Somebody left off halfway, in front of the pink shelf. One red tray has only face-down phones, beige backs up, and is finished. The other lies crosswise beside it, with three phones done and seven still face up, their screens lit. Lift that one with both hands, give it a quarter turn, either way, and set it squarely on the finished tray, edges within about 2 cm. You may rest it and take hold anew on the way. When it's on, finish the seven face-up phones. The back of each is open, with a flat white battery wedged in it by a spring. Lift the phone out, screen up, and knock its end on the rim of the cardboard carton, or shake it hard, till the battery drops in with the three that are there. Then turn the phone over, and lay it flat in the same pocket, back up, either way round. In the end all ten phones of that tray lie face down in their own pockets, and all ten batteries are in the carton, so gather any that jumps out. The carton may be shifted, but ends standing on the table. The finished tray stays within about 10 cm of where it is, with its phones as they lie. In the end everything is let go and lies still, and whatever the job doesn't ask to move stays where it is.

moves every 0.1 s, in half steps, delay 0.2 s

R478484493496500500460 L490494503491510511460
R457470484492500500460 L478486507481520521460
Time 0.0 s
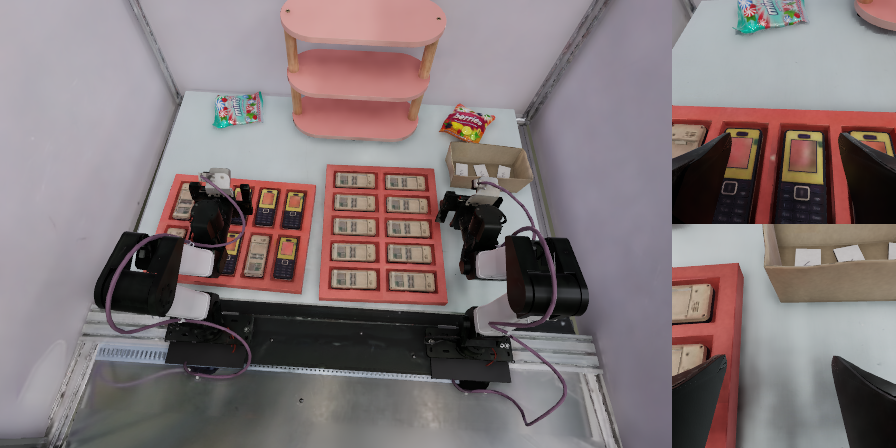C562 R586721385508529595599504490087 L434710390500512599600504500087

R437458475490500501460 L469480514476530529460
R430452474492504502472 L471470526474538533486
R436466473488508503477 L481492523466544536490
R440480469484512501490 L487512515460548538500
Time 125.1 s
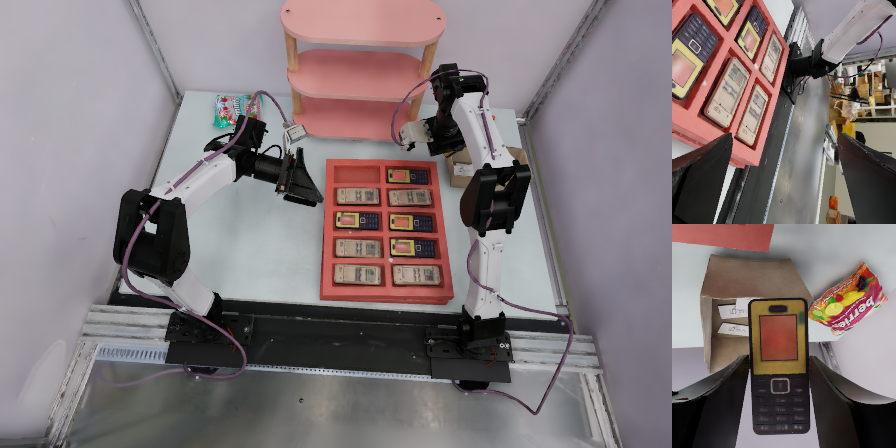C562 R583699418516595525476479595049 L493683364596526488519411458085

R514486495502500492490
R506502500 L500504500
R500512500 L500504502
R498514500
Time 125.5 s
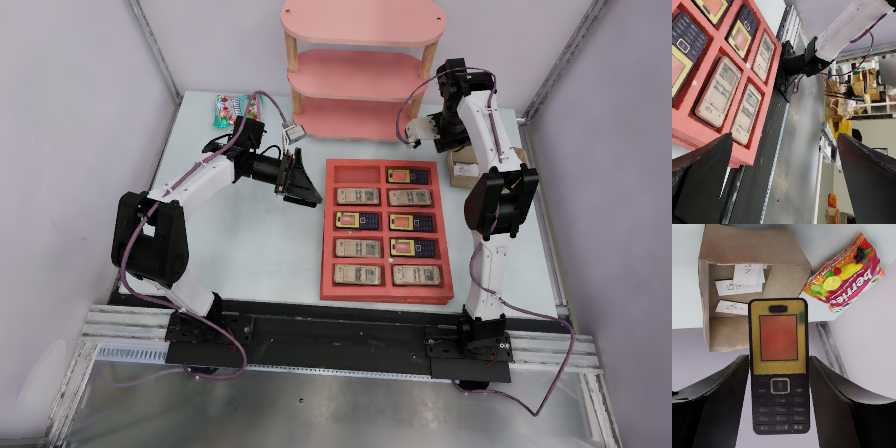C562 R586693417521593529475476594049 L493683363596525486517411459085

R498514500
R496514500
R496512502
R496512502
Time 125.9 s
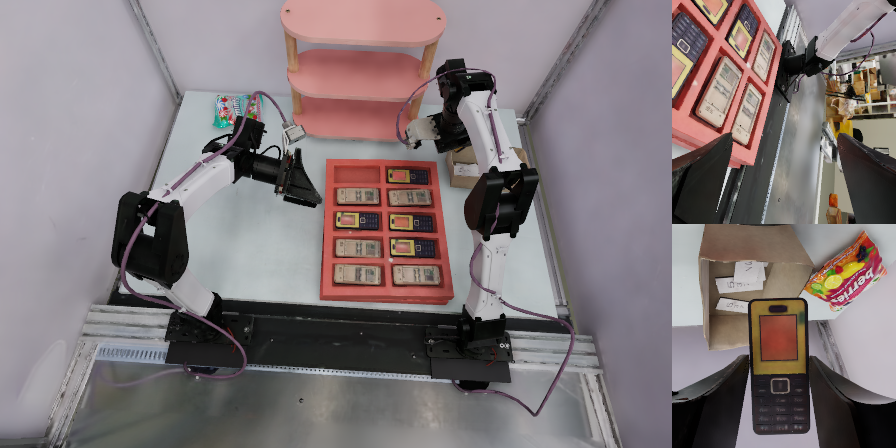C562 R586693417521593529475477594049 L493683363596525486517411458085

R496510502
R498510502
R498510502
R494514500497500514490
R490516499495500526490
R490540499497500526490
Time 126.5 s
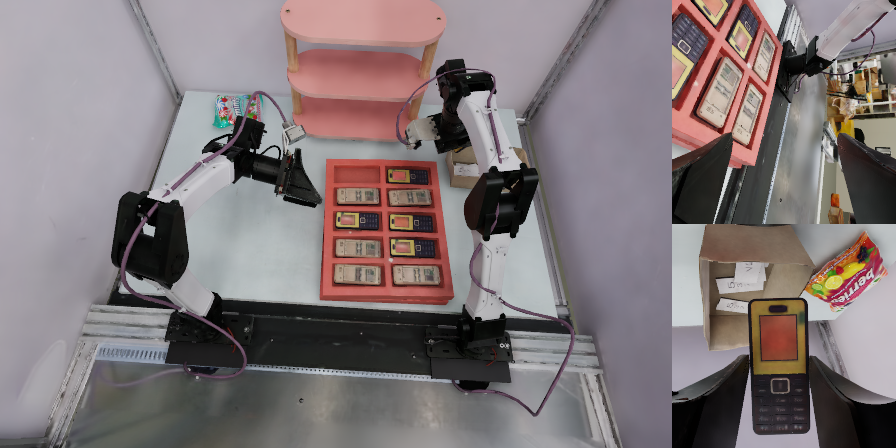C562 R586694417521594528475477594049 L493683363596525486517411457085

R494562498499500520490
R492584500501500512490
R486572507507498510490
R483502511514500505490
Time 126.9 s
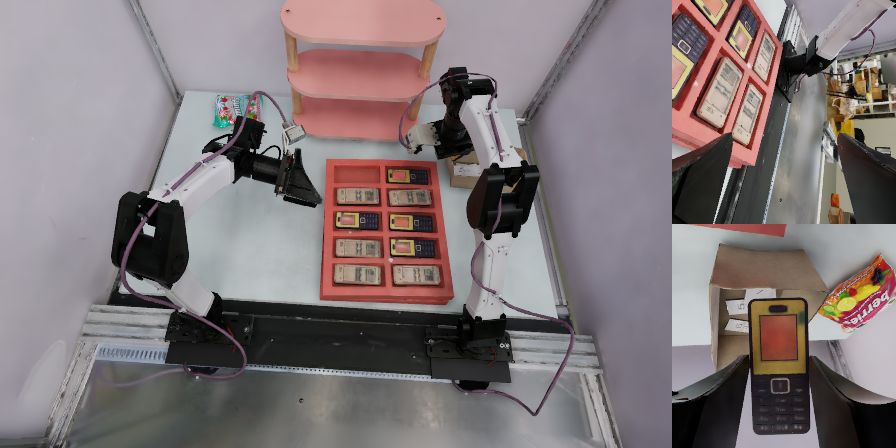C562 R587706416516596522478482596049 L493683363596525486517411457085

R481470513510500499490
R481444513508502498490
R483478511508502500490
R482520503
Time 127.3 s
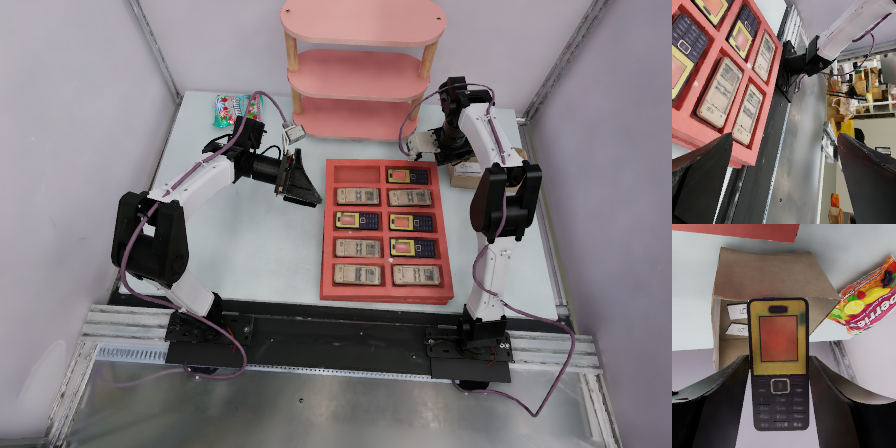C562 R588705417518595526478478595049 L493683363596525486517411457085

R487566491
R490516495
R496458496
R498418494
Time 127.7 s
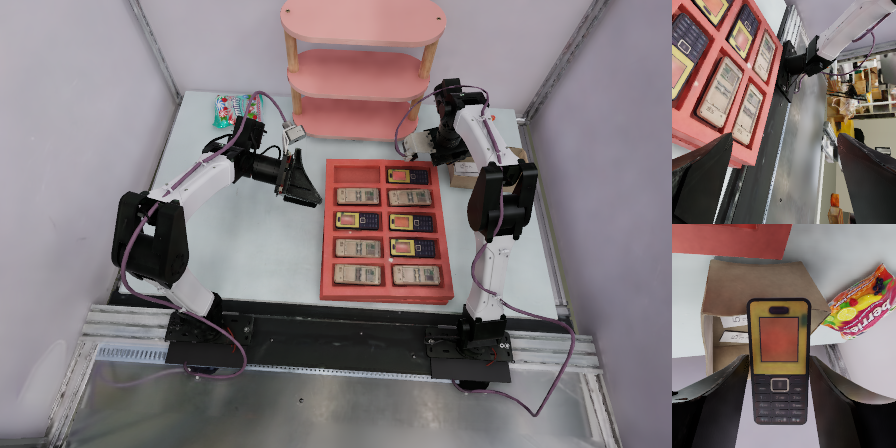C562 R586710418518594528477477594049 L493683363596525486517411457085

R496412496
R489422485511496509490 L519494513494500498500
R484444467515488517490 L539490526488502497500
R473448451523480525490 L552486537484502495500
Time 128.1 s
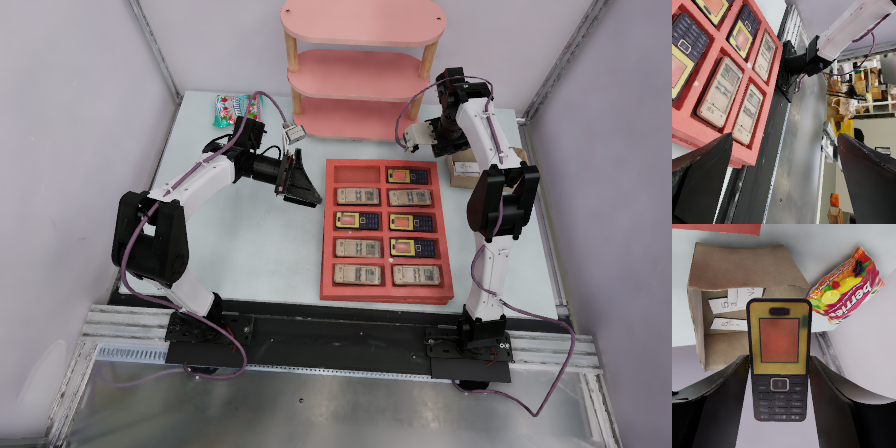C562 R585698420517593532477472593049 L493683363596525486517411458085

R462416458542476532490 L558478539486504493500
R454394472556474535490 L558472535487504491500
R449400481560472537490 L556466533487504489500
R443418481556470537490 L556466533487504489500
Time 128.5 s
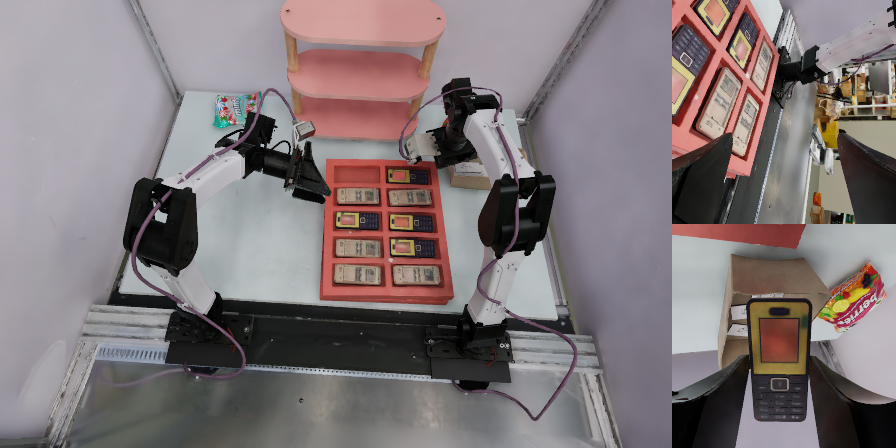C562 R583696408506592538472465590049 L499684369596523484517407467085

R441434481554470537490 L556464531487506489500
R439436479554468539490 L556464529487506489500
R437430477556468539490 L556462527487508487500
R435424477558468539490 L555462523487508487500
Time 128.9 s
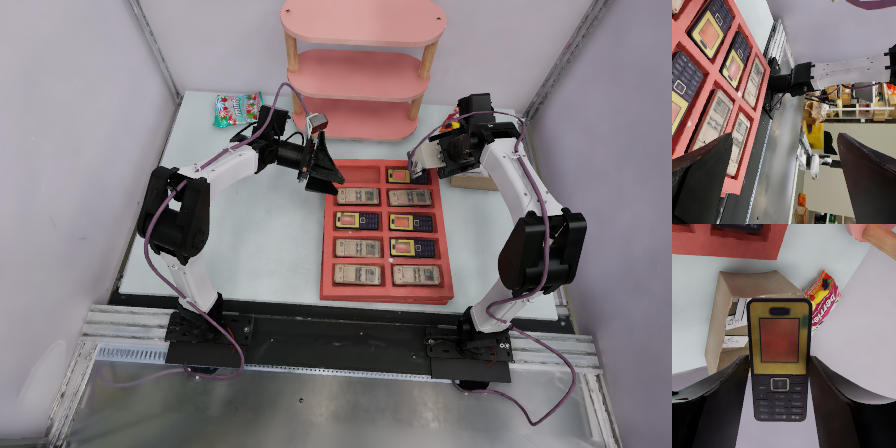C562 R577692401488583554470445578049 L507683375597520483515405474085

R433420478560468539490 L555462525487508487500
R431424476560466539490 L553462523487508487500
R432426472558466539490 L553460523487508487500
R432424470558466539490 L553460523487508487500
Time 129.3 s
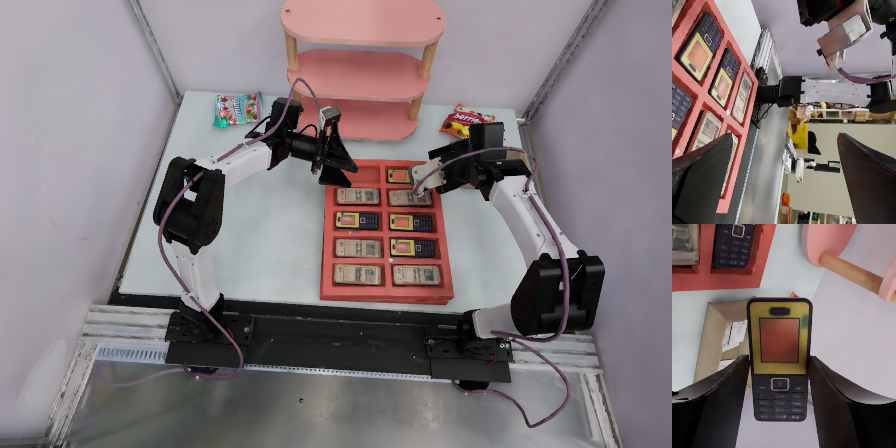C562 R570688393469568567471426561049 L515681381597515481511402482085

R430422468558466539490 L553460523487510487500
R430422464558466539490 L553462521487510487500
R430422462558466539490 L553462521487510489500
R428422458558466541490 L557462523485508489500
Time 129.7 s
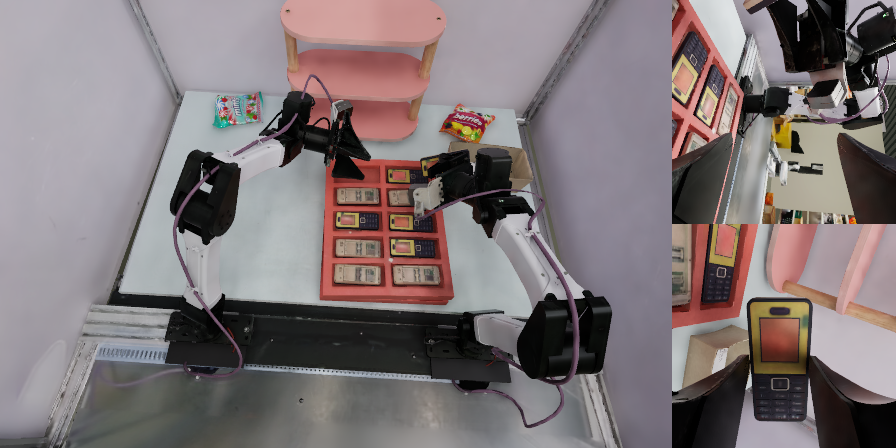C562 R563686387452548574477412542049 L522679386597509478507401490085

R426420456558464541490 L562460527485508489500
R425420454558464539490 L555462523487508489500
R419418452558462539490 L547466517487506491500
R434422464548470529490 L543470486494510492500
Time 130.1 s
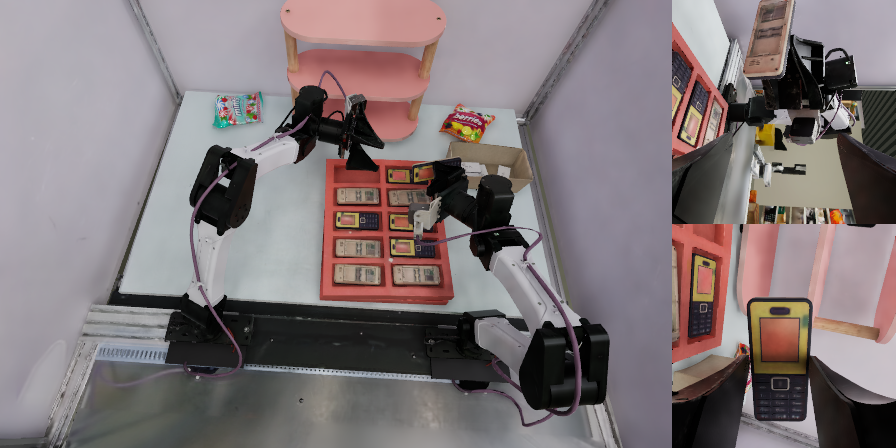C562 R557685380439525575488403523049 L531677392597504475503400498085

R455424474537478522490 L542470464498512494500
R473426485529486514490 L538472456502512494500
R481442489523488511490 L538476454504512494500
R483458487516490507490 L530478460504510494500
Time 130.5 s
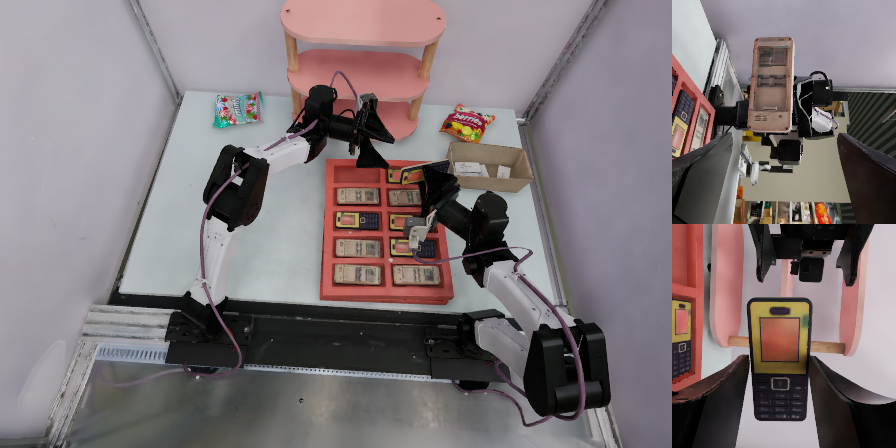C562 R551680378431508572496400508049 L536676390596501471502400503085

R483466487512490507490 L524482467506508494500
R487474489510492505490 L520484471506508496500
R489482491506494504490 L519486473504508496500
R494492494 L517486479504506496500
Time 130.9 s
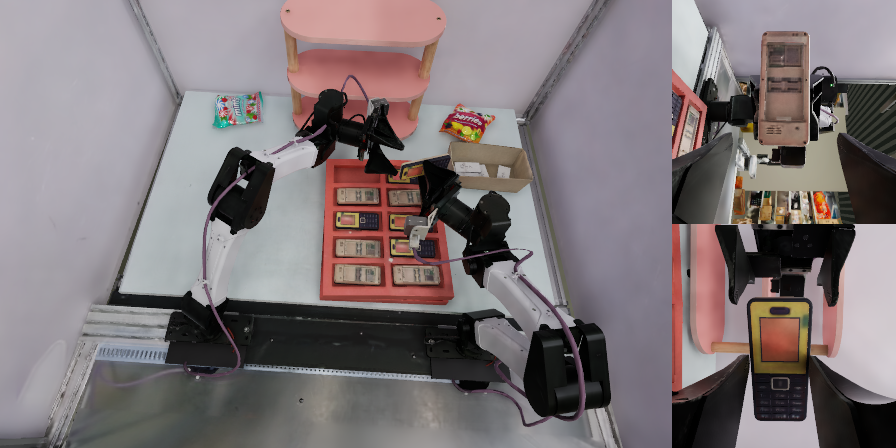C562 R549676377429502570499400502049 L540675386595500467502400503085

L517486479504506496500
L517486479504506496500
R502506502 L517486477504506496500
R502504502 L517488479504506496500
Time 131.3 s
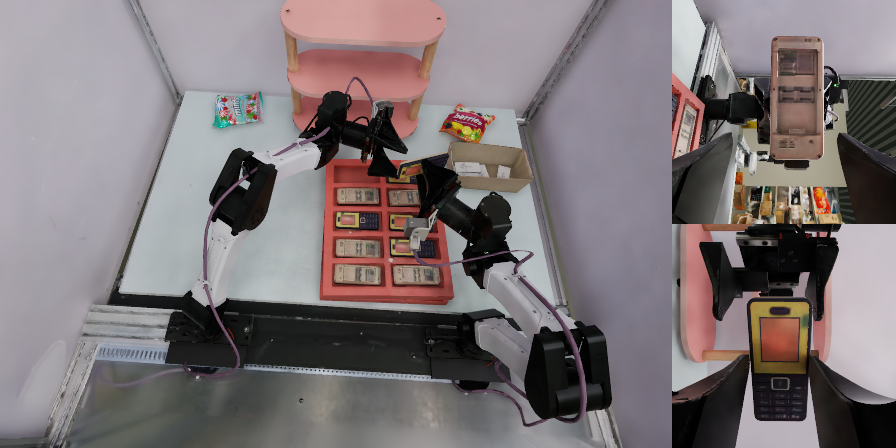C562 R548674376427500569500400500049 L541675384594500465502400503085

R502504502 L513488483504504496500
R502504502 L509488487504504496500
R502504502 L507488490504502496500
R502504502 L508488492504502496500
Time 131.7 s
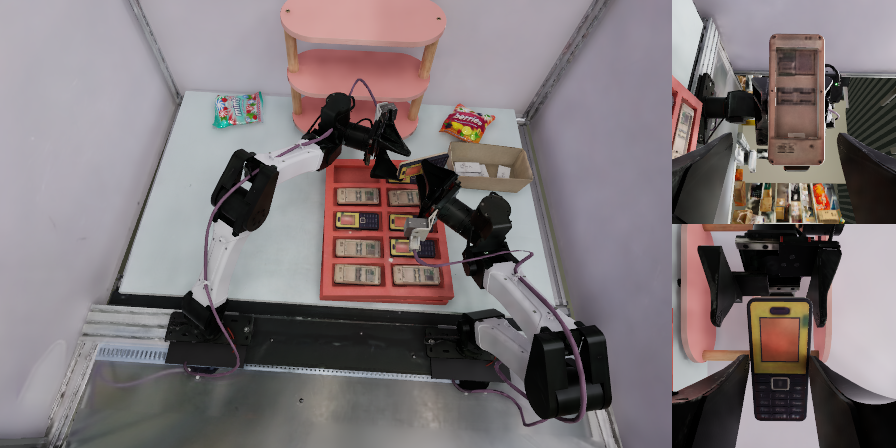C562 R548674376427500569500400500049 L542675382593500464502400503085

R502504502 L508488492504502496500
R502504502 L506488492504502496500
R502504502 L506492494
L502494498
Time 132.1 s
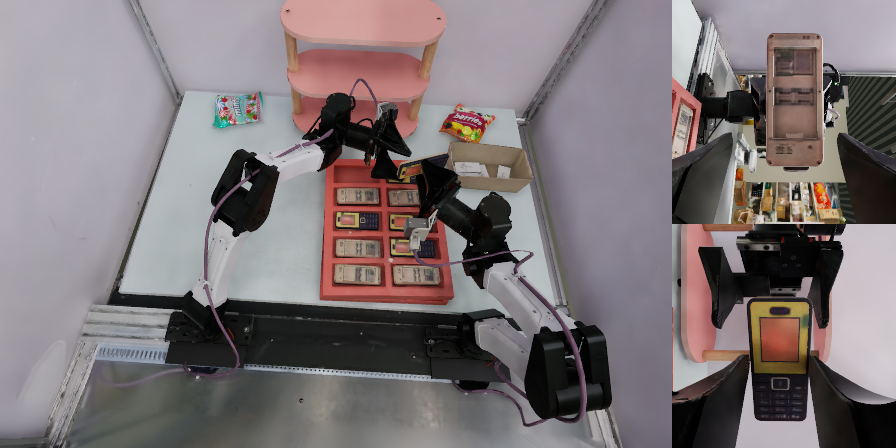C562 R548674376427500569500400500049 L543674381593500463501400502085

hold
hold
hold
hold
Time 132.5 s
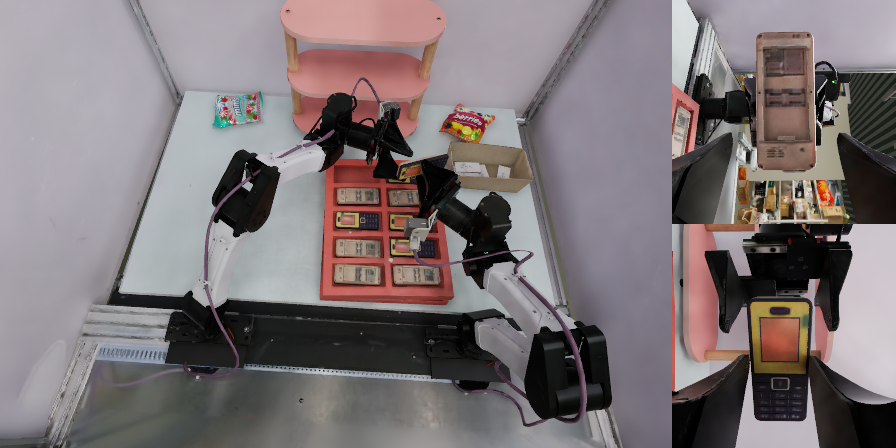C562 R548675376427501569500400501049 L543673381593499463499400501085

hold
L504502496500500500460
L508502492500502500460
L506502492500502502460
L506502492500502502460
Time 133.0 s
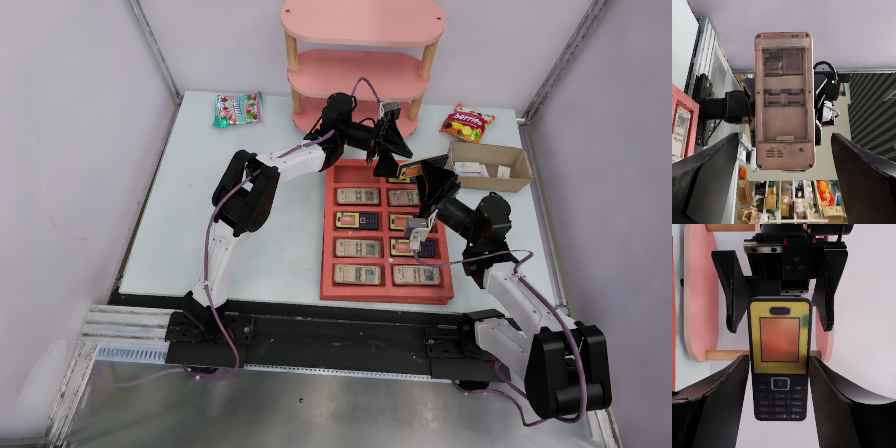C562 R548675376427501569500400501049 L543673381593499463499400501048

R500500500500500500520 L506502492500502500460
R500500500500500500520 L506502492500502500460
R500500500500500500520 L506502492
L504500494
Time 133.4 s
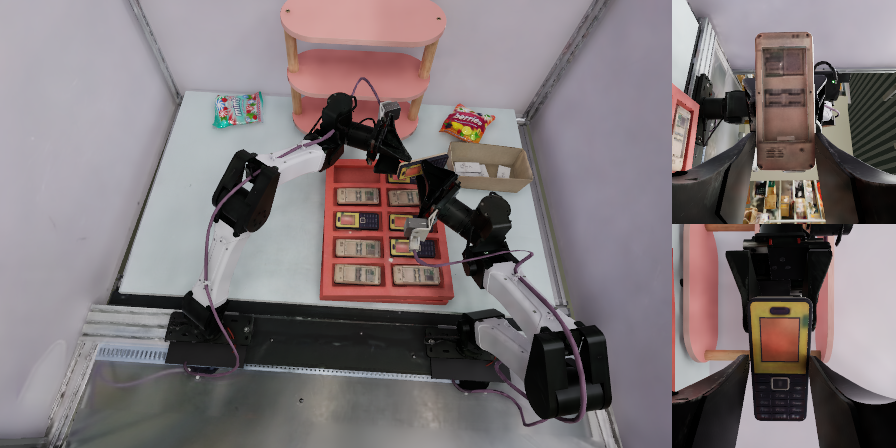C562 R548675376427501569500400501065 L544674380593499463500400501048

hold
hold
hold
R513500487 L480500505512500501490
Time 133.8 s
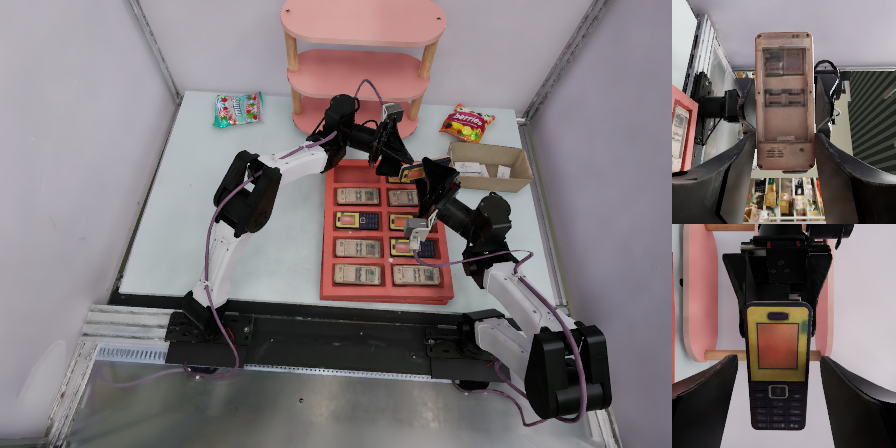C562 R548675376427501569500400501068 L544674379592499462500400501048

R529500472 L462502506524502505490
R550504469484502499500 L446502507534504506490
R566506470470502498500 L432490510542504504490
R553518477458502496500 L419486512544504504490
R529542478446500497500 L414486507546506504490
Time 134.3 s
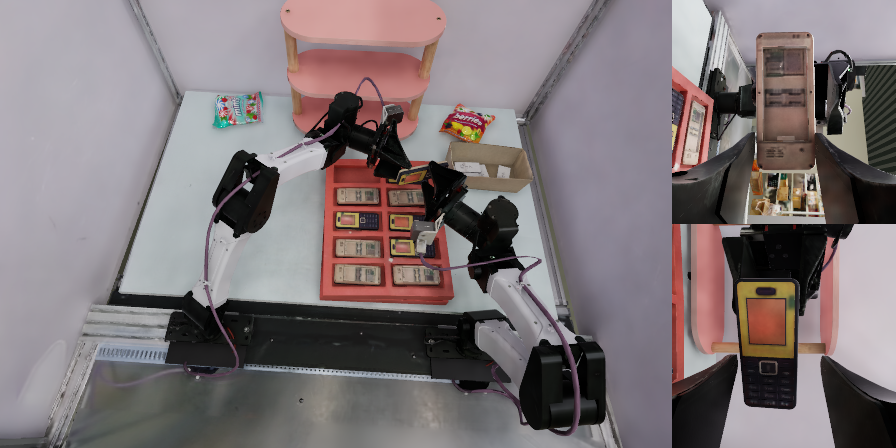C562 R556675373430504572499400505068 L542677380591507460503401490048

R483574479436496497500 L418488494546508504490
R457588480432498498500 L419500488542512506490
R439580487434502498500 L421520490539510510490
R440572493436508495500 L424536498535508512490
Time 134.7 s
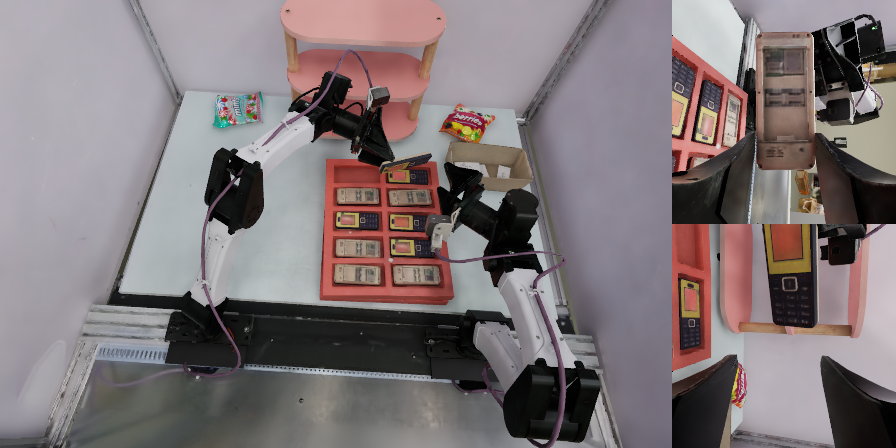C562 R558679372431521569498404527068 L532672384591517462502407464048

R448564499438516495500 L424552502531506514490
R452556503440520493500 L426552506531508514490
R452550505440522493500 L433544512533508512490
R452548505440522493500 L437538513535508510490
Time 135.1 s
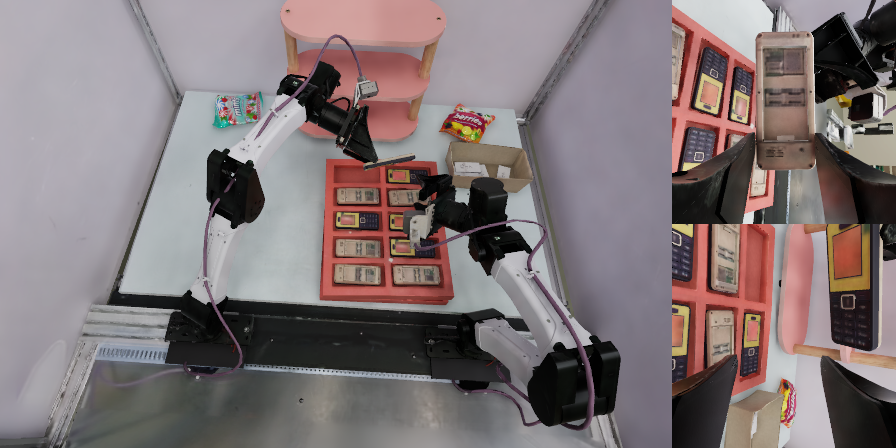C562 R546689370431543558494416554068 L523676386589528464505416446048

R450546503440522495500 L441540515535508510490
R448546499442520495500 L445540519534508508490
R446546497442518495500 L453542525538508508490
R444544495442518495500 L460544530538508508490
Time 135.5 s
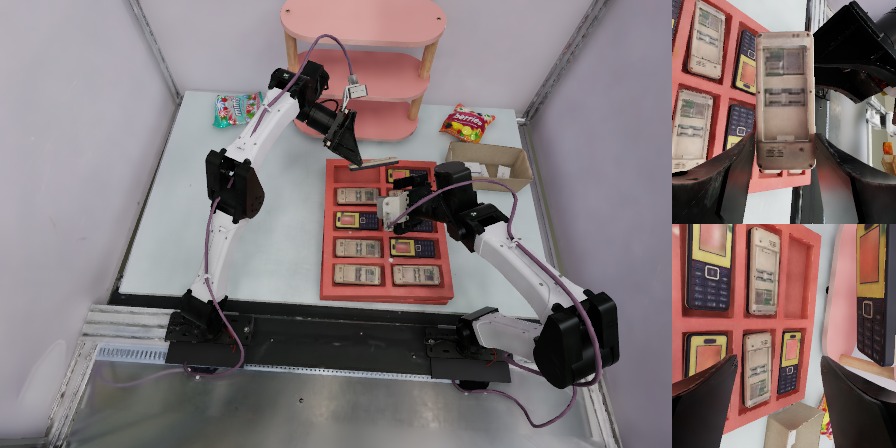C562 R536696372436561548494435576068 L516681389587538468506429430048

R442542495442516495491 L466550532538506508490
R439540491442516495491 L470552534536506508490
R439542489442516495493 L476552535538506506490
R441544485440514493500 L482532539546506504490
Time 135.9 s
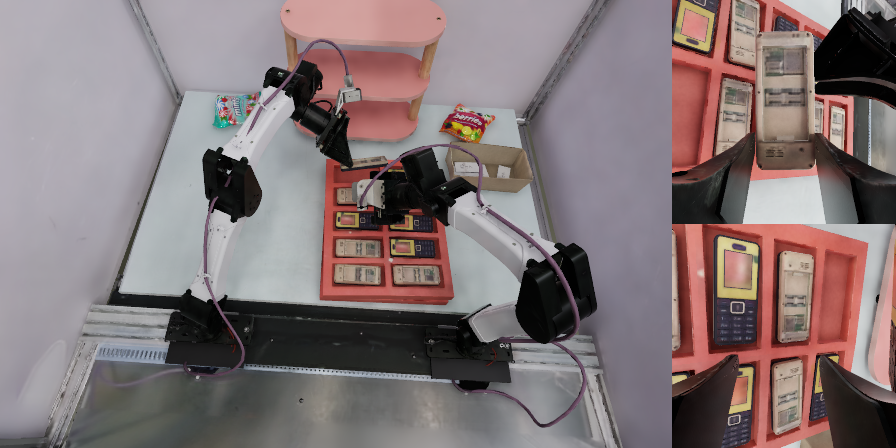C562 R526703373441573533497457590061 L512690394583548472506442419048

R445550483440514493500 L488526541550506501490
R447552479438512495500 L490518541552506501490
R464550472448508497500 L496512540554506499490
R480546467460504496500 L502512540554508499490
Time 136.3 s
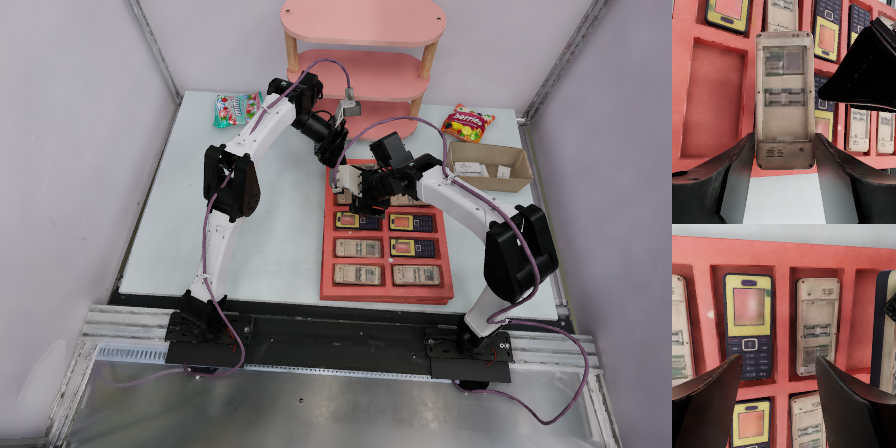C562 R517711376446582517502481598060 L510700399580556479506457410048

R492530464472502498500 L508514538554508499490
R492516470480500501500 L510518540554508499490
R489506477486500503500 L514518531552508499490
R487504481488498503500 L515512525550508499490
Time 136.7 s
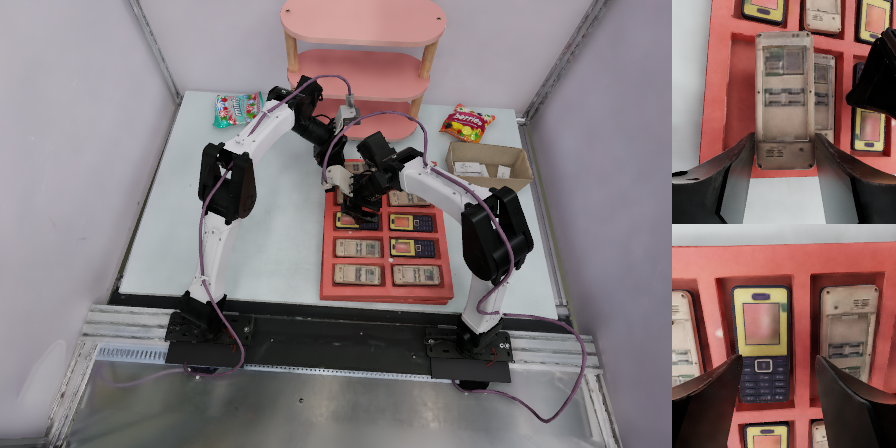C562 R516718374449586507505495600060 L509708405579561489505477403048

R489504481488498503500 L513500521544506498490
R489504481488498503500 L509490518532504496490
R489500483490498503500 L505484514522504497490
R487496483490498505500 L502482506514502497490
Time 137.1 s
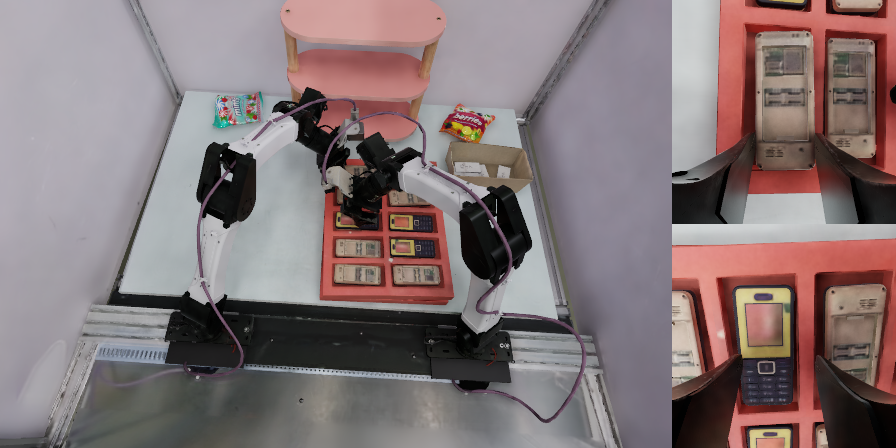C562 R516719374450586506506496600060 L511715407577564497502492400048

R487496483490498505500 L500488498506502498490
R487496483490498505500 L500494494
R489496485492498502500 L500500492500502500490
R491496488 L499502490
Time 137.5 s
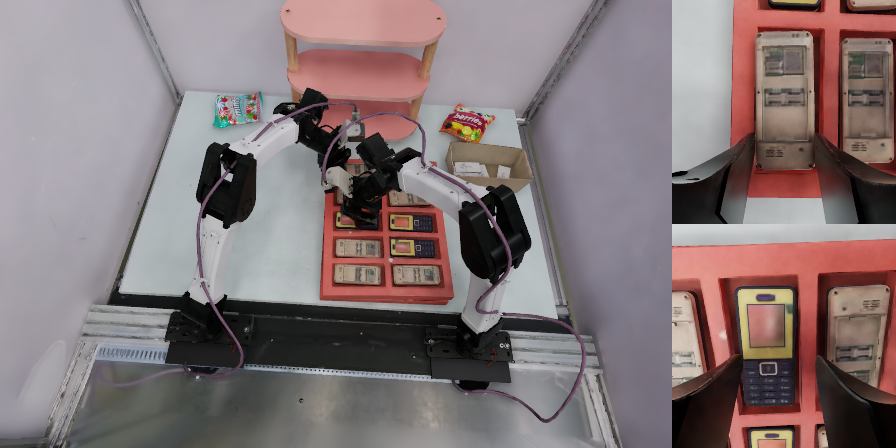C562 R516719373449586504505498600060 L512715409577564499502497400048

R496498494 L497504490
L497504490
L499504490
L499504490
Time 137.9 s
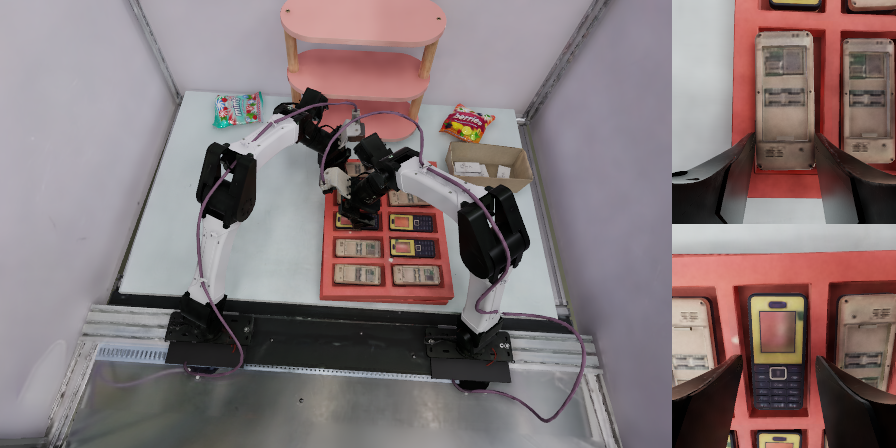C562 R514718371448586502505501600060 L512715409577564499502497400048

L499504490
L497504490
L497504490
L497502490
L497502490
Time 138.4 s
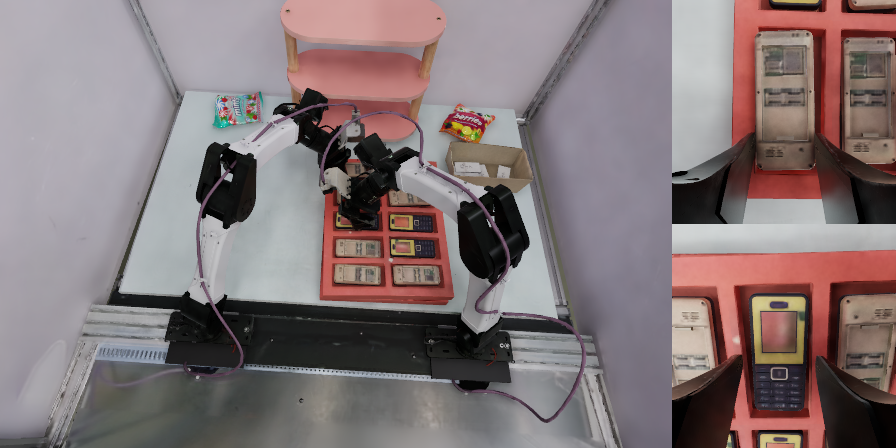C562 R514718371448586502505501600060 L512715409577563500501498400048

L499502490
L499500490
L499500490
L498500492
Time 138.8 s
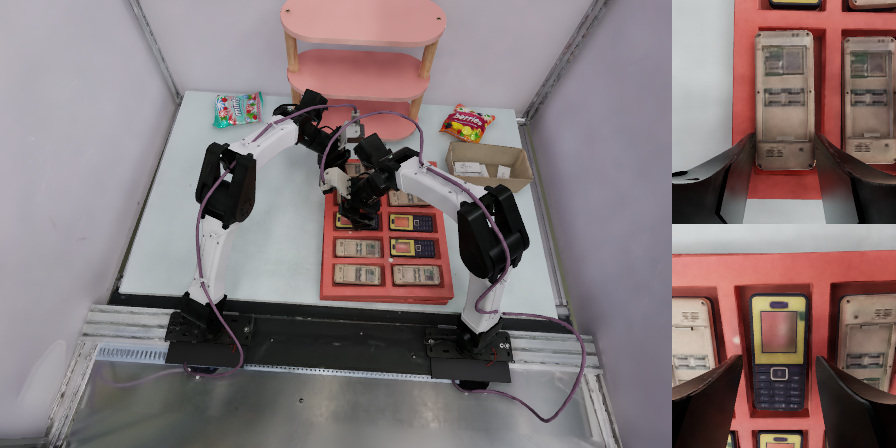C562 R514718371448586502505501600060 L512715409577563500501499400048

L498502492
L498500492
R500506502 L501496490496502498490
R500512502500498500500 L505492488496504496490
R500524502498498498500 L503494488496504496490
R502536500494498496500 L503494488494504496490
R502552496492498492500 L503498488494504496490
R504562494490498493500 L506496496498502494490
R504578496494498494500 L508498506500502494490
R506590498498500496500 L508502506500502494490
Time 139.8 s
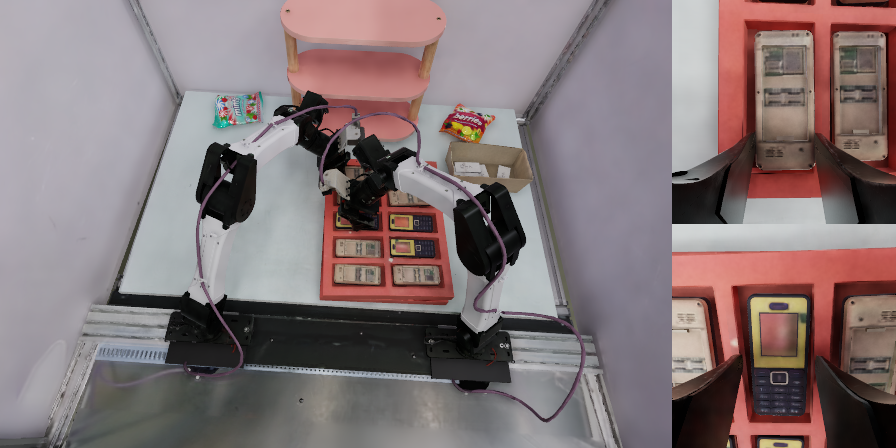C562 R514721371450586500505503600059 L511717407576565497500495400048

R504594498500500500500 L508504504498502494490
R502600500504500502500 L508508504498502494490
R502596500 L508508506498502494490
R502596500 L508508506498502494490
